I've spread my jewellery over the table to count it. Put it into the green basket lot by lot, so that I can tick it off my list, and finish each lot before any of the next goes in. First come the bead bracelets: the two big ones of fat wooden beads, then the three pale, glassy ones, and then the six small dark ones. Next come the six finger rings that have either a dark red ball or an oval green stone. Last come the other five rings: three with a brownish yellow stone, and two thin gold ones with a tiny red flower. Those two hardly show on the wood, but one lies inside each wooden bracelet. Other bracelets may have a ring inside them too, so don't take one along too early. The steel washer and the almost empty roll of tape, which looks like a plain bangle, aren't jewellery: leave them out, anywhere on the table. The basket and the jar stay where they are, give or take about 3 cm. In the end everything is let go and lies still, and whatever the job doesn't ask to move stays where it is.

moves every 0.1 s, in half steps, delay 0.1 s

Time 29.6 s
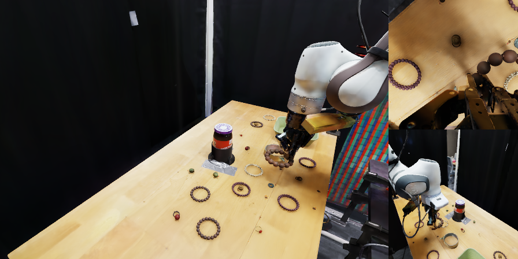C530 R580604382499600501404499472015e645453338

R545488576
R535490562
R536490564
R535490568
R540490578
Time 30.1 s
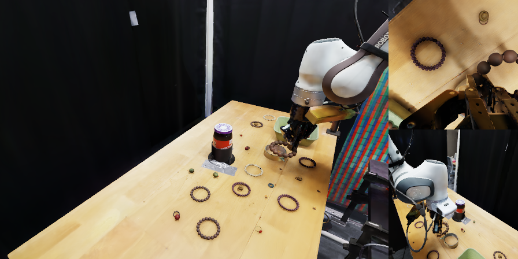C530 R587603394498600501404499472015e647453340

R531492565
R532494569
R533496572
R538496582
R530500569
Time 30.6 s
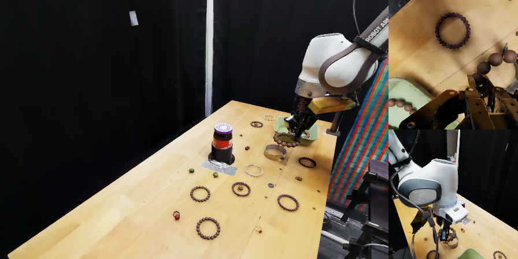C530 R595600407498600502404499472015e649453343

R531502573495498496490
R532504576495498496490
R537504586495498496490
R530506571495500496490
R530506575495500496490
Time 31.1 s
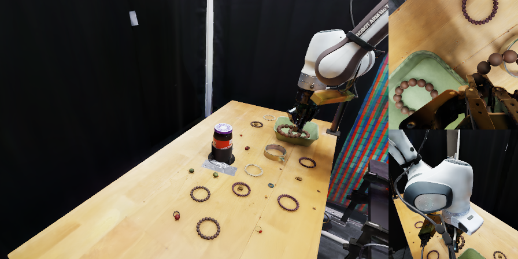C530 R603599419498600502404499472015e650454346

R531506578495500496490
R537506588495498496490
R529506573495498496490
R533516574495500496490
R534524576495500496490
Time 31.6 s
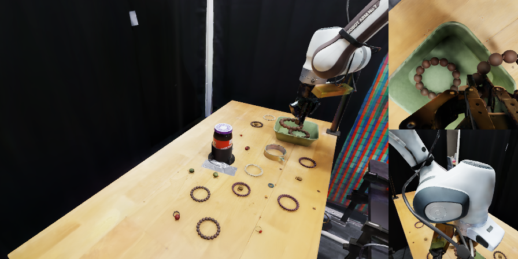C530 R609598431498600502404499472015e651456352

R535528574494500498490
R527544559492498498490
R518556542493498496490
R508560526493498496490
R500548519
